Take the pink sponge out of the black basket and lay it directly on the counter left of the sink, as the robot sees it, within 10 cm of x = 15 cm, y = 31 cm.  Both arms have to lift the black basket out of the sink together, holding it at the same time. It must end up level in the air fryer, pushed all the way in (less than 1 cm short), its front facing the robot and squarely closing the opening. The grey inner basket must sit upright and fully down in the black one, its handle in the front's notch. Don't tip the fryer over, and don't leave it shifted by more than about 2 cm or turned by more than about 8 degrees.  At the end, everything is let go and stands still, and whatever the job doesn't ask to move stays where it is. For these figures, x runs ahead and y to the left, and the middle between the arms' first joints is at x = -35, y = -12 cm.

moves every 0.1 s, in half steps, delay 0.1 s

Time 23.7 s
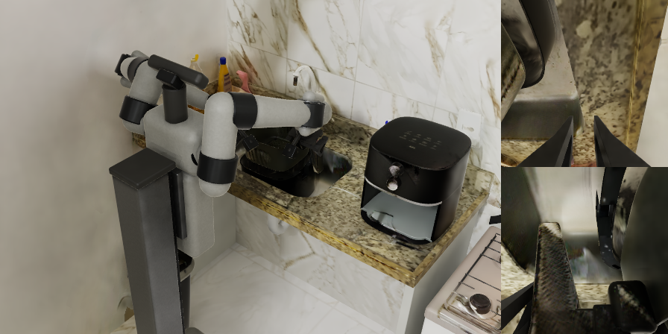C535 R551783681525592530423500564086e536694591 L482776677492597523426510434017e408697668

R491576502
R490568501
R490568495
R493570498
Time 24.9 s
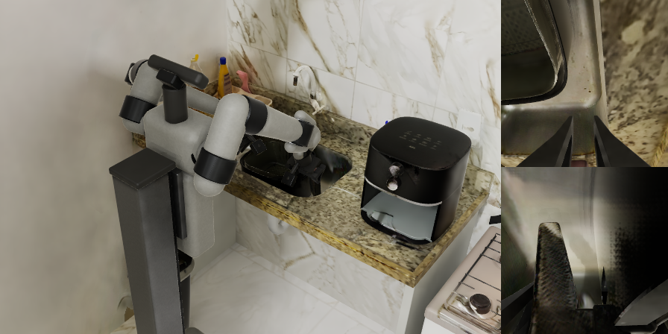C535 R551810682524593529423500564086e530711599 L490787687491597523425509434017e415705669

R490520498 L513522510
R492516499 L514518507
R492516499 L515518508
R489516499 L512520508
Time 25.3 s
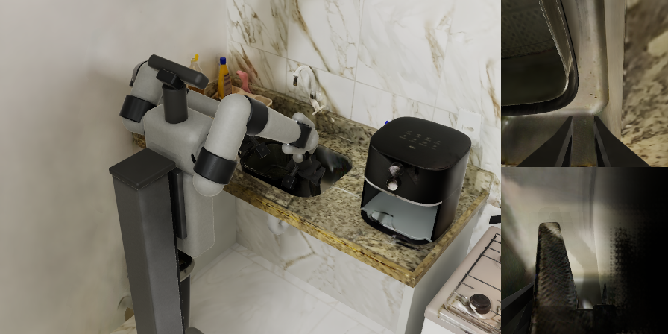C535 R551813682525592529423500564086e529713600 L492792689491597523425509434017e418709669

R489516496 L512518505
R490514498 L511512507
R490512498 L511510507e508500501
R490512498 L508510506
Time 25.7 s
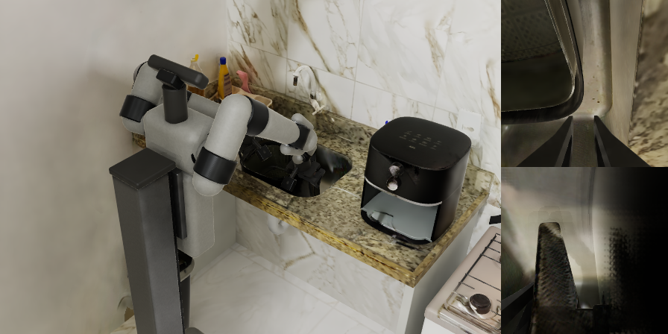C535 R551814682524593529423500564086e528714600 L494795690491597523425509434017e420712669

R492512496 L507510505
R490512498 L508510504
R492510496 L507508502
R492510496 L503506500
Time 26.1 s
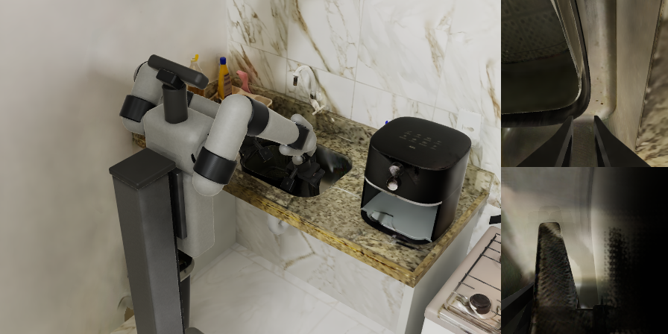C535 R550815682524593529423500564086e527715601 L495797691491597523425509435017e422712669

R493510495 L503504500
R492510496
R493508495
R493508495
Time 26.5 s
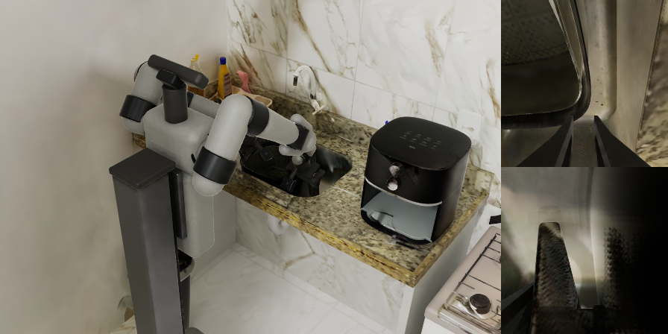C535 R550815682524593529423500564086e527715601 L495797691492597523425509435017e422712669

R498508494
R498508494
R496506495
R497504497
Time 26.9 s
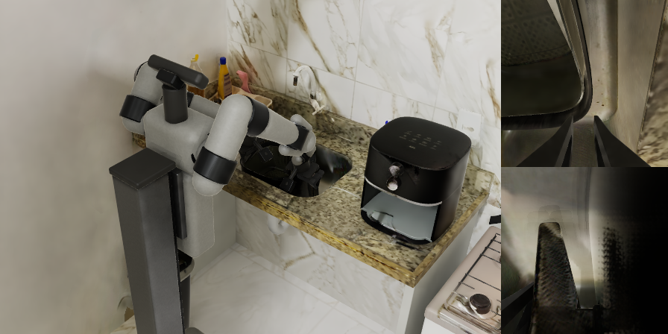C535 R550816682524593529423499564086e527715601 L495797691492597524425510435017e422712669

R500504497
hold
hold
hold
R499500498499500498514
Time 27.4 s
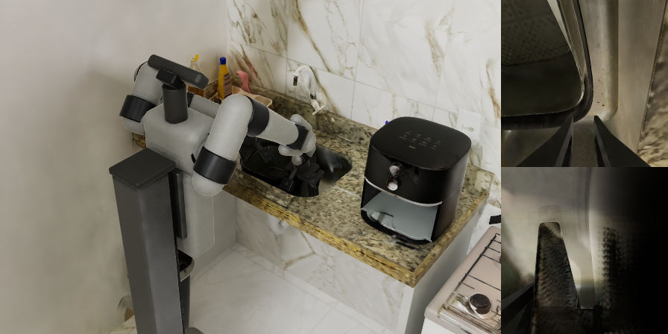C535 R550816682524593529423499564086e527715601 L496797691492597524425510435017e422712669

R500500500499500498505
R502500499498502501505
hold
R503500497
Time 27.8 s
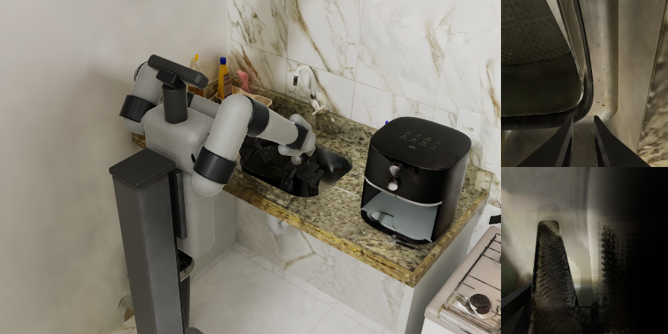C535 R550816682524593529423499564089e527715601 L496797691492597524425510435017e422712669

R502502496
R502502496
R494470487
R485438479
R492414481
R501408483
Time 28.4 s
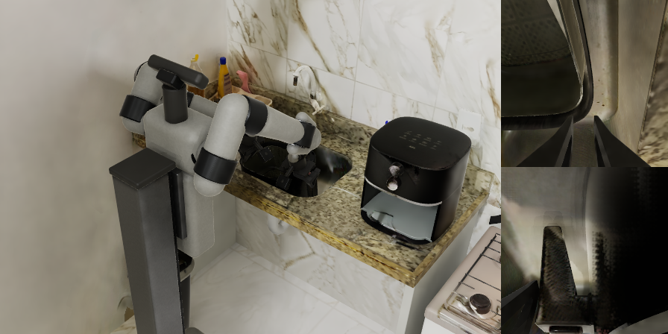C535 R545810679522594528423499564090e532710596 L496797691492597524425510435017e422712669

R497442484497502500500
R495476488493504504500
R491492492491504505500
R495494497495504504500
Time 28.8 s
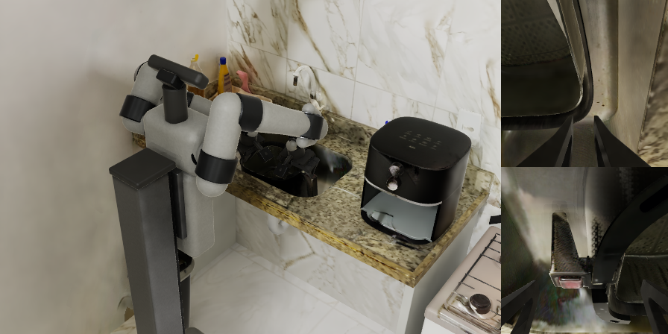C535 R544800676521594525424500565090e536702592 L496797691492597524425510435017e422712669

R493494501497502503460
R490494501497502503460
R490492501495502504469
R490490501495502504490
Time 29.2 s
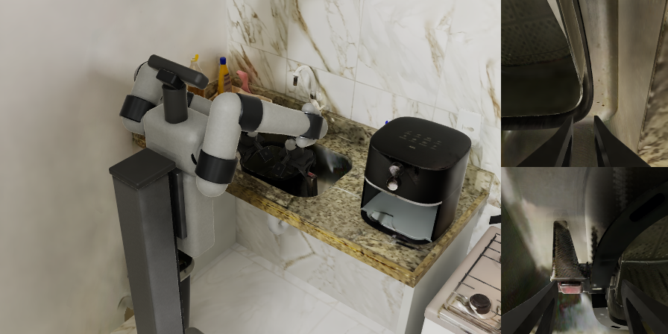C535 R542800675519596522425500566050e536702592 L496797691492597524425510435017e422712669

R491490502495502504500
R493492501
R497494503
R500496503
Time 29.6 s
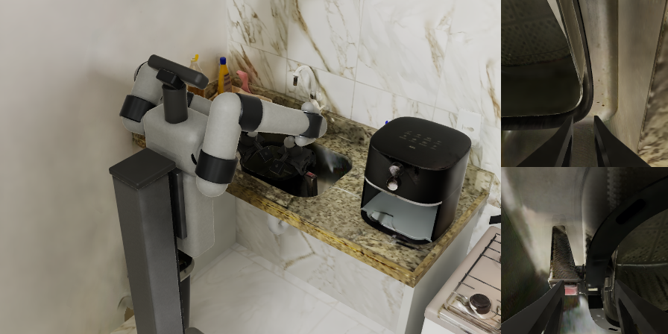C535 R540799675517597519426500567044e535702593 L496797691492597524425510435017e422712669

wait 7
R500510503 L497518497
R500520506 L496534495
R500524506 L496540493
R497526503 L499532493
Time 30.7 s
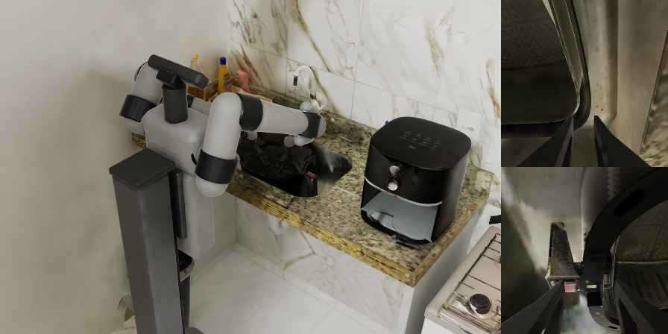C535 R541799677518596519426501567044e534703594 L495801691492597523425509434017e422715668

R494516502 L500516497
R497516503 L502512499
R498518504 L501512502
R498522501 L503514500
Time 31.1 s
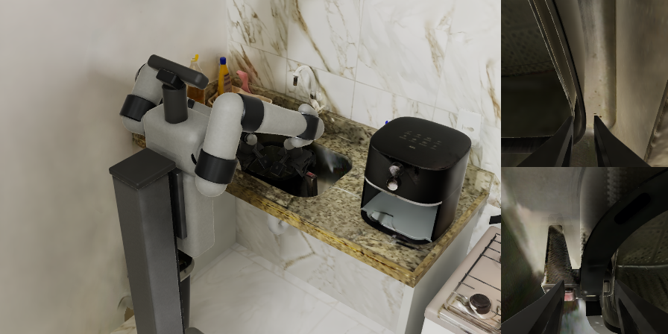C535 R541802677519596519426501567044e533705596 L495805690492597523425509434017e423717668

R494516500 L503508500
R494512500 L504506502
R498512501 L503506503
R500516500 L503508503
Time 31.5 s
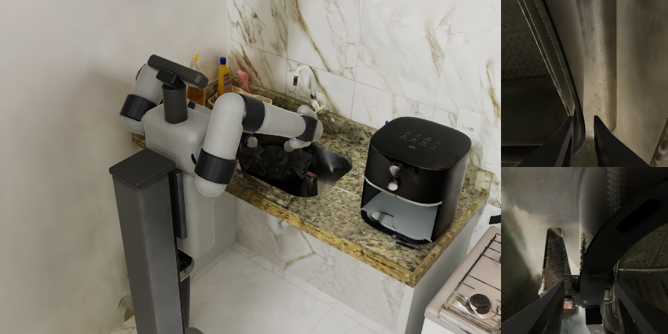C535 R541804678518596519426501567044e532706596 L495807690492597523425509434017e423719668

R497518500 L503508503
R496516501 L501508502
R496510501500500503460 L500506500500500500483
R496506498501500502460 L499506498500500500483
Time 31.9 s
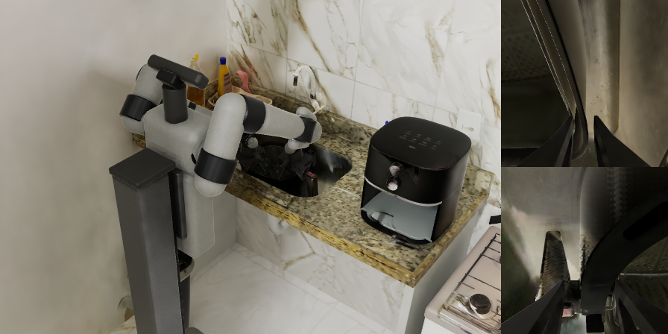C535 R542806678518596519426501567044e532708597 L496808690492597523425509434017e424719667

R496504498501500502472 L496504498498500501495
R500504497501500502478 L496504498
R500504497500500500478 L496504498
R499504498500500500478 L496504498
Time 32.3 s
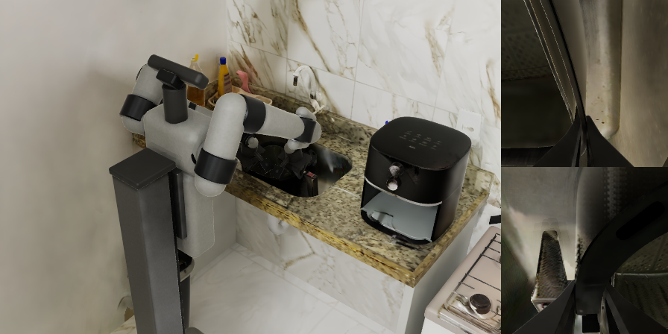C535 R541806678518597519426500568023e532707597 L496808691493597523425510434004e424719667

R500504497 L496504498
R499504498 L496504498
R499504498 L496504498
L497504500
L499502498
L496502498
L496504498
L497502497
L497502497
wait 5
R499474498 L500474497
R500446497 L500446497
R503404497 L501404502
R512370508504500499490 L509370514506498498496
R518350519507500496490 L515354521512498495496
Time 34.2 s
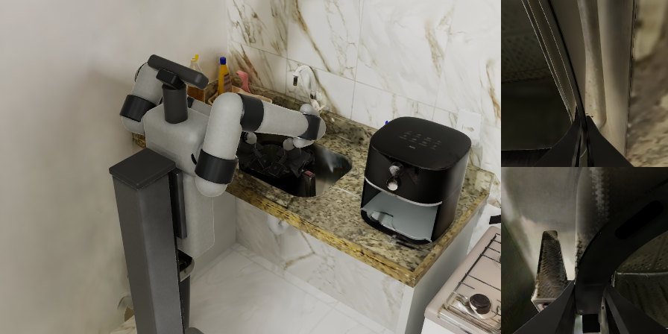C535 R539799674515598516426500568023e535702593 L494800686489598519425504434004e422713668

R520348517509500495490 L515354521512498495496
R516352513508500494490 L513358515510500497496
R515354508506500495490 L510358512509500498496
R509372477506512495490 L512380495507510496496
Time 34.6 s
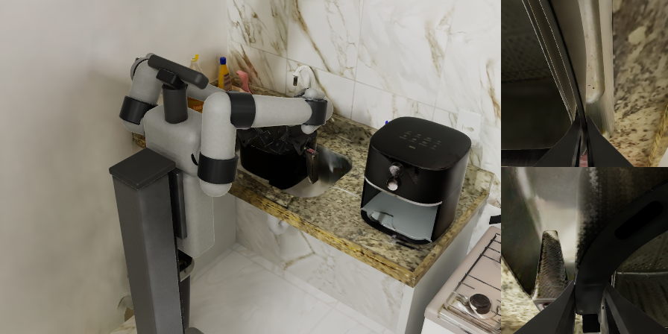C535 R540778674514597518427498568023e538689588 L495779686489597521425506434004e420700669

R506390442506522495490 L514400480509520495496
R505432428503524495490 L513442468506524495496e487444488
R504460434503524495490 L514468473506524495496e494456490
R501470442506522495490 L513478478506522495496
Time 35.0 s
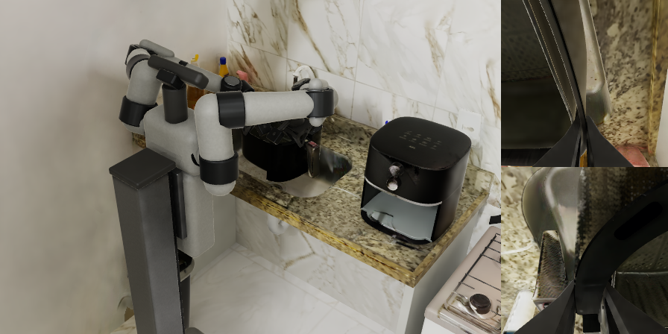C535 R539763663516597516435498576023e540676575 L495763680492597523418506443004e417689668

R507466468506514495490 L512476490506514495496
R510466468505516493490 L516476491508516494496
R502468456505520493490 L518478487508520494496
R501472439503524495490e496474436 L519480473506524495496
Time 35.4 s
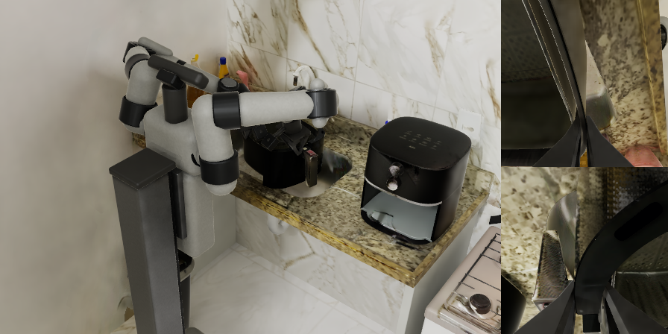C535 R536763650518597514447498585023e540671565 L496763673495597523410506457004e416686667

R507472465505516493490e497484456 L518480487508516494496
R507470468505516493490 L521478490508516494496
R502472456505522493490 L524480482508520494496e505476493
R501474439505526493490 L524480472505524493496e506474492
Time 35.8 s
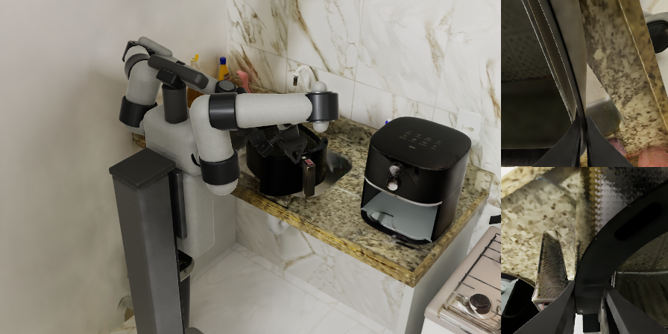C535 R534763638520597511459498591023e540669556 L497764667498597524405506469004e416685667

R507474465505516493490 L520480486505516493496
R510472468505516493490 L525480487506516492496
R505474456505522493490 L532480479508522494496
R500478438503528495490 L530484470506526495496
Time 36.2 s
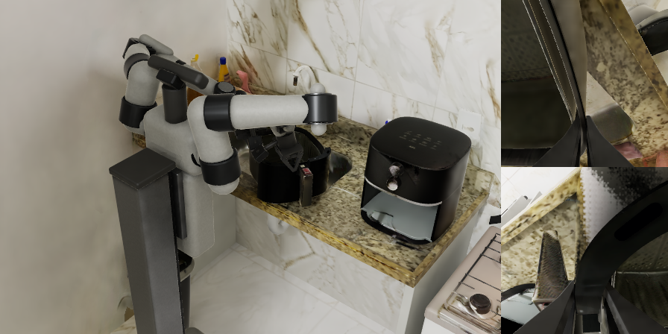C535 R532763626522597508473499596023e538666548 L499764660503597523402507483004e417683666

R504480468503516495490 L521484485506516495496
R508476472505516493490 L527482488508516494496
R506476461506522492490 L536480478506524492496
R505480444505526493490 L537484466505526493496
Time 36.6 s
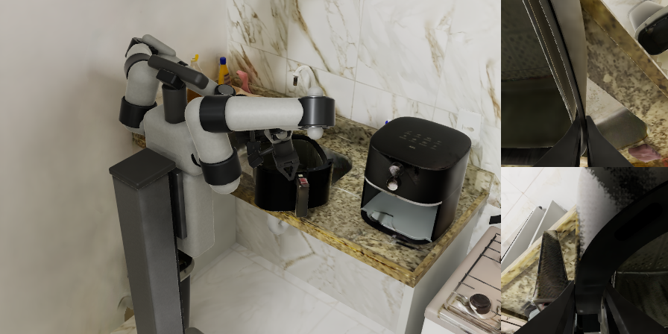C535 R529763615523597504487499599023e535664540 L502764653506597523400507497004e419683666

R502484443503526495490 L537486463505526496496e530482495
R505482444505530493490 L546484464506528495496e535482494
R510480453505526493490e465482459 L545482470506526492496
R513482453505526493490e464484457 L548486467505526493496
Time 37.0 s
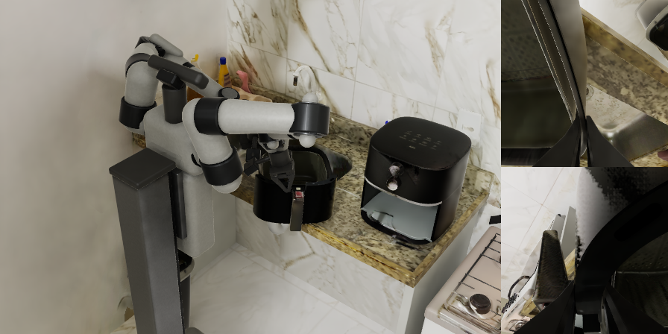C535 R526763600523597498506500600023e530663530 L507765643510597520402507517005e425683666

R513482450505528490490 L556486461505530493496
R516484460504526492490 L551486470505524493496
R516486463505526493490 L551488467505524493496
R516486457505528493490 L560486460505526493496
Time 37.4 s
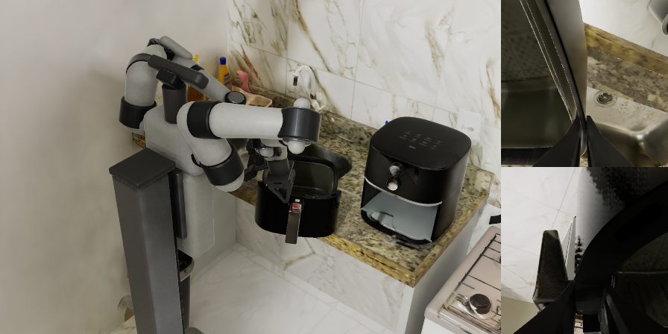C535 R525763589523597493524501597023e524662521 L514765634515597518407508535005e432685666

R519486455504526492490 L557488462503524495496
R519486460504524492490 L556490461503524495496
R522486461504526492490 L560488457503526495496
R523488459504526492490 L562488458503526495496
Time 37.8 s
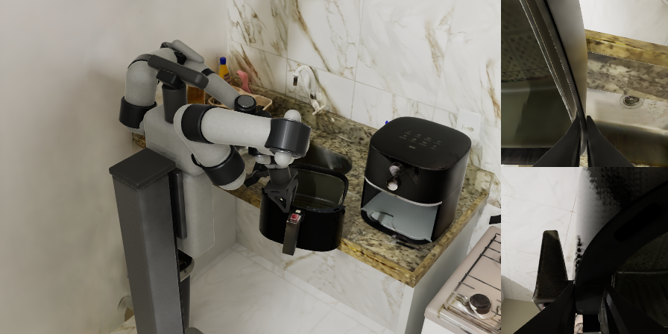C535 R526764579522597490540501592023e519663513 L522766626518597515414509550005e440687665

R533488462502524496490 L562488456503520495496
R531488481502512496490 L543486474503510495496
R516490497503504497490 L522488492505504496496
R511490507 L507490505
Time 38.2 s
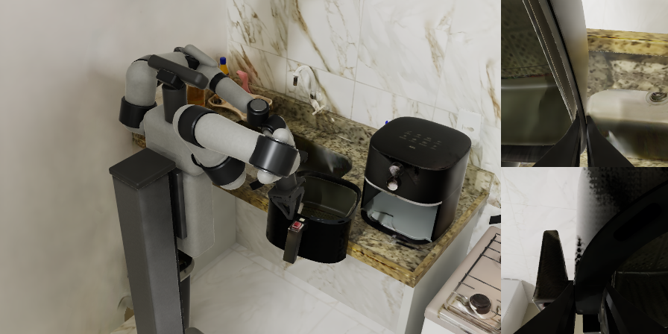C535 R528764571520597486553502585023e511668503 L532766617522597513421510561005e450689662

R514490507502500493490 L508488506
R515490508502500493490 L509488508
R515490508502500493490 L509488508
R512490508503500495490 L508490506
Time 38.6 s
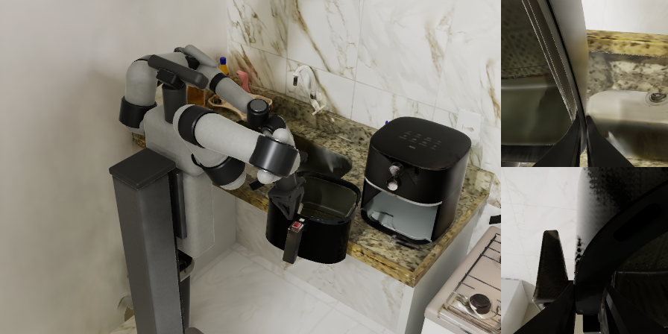C535 R528764571520597486553502585023e511668503 L532766617521597513421509561005e450689662

R511490507 L507490505
R507494505 L503494503
R504496502
hold
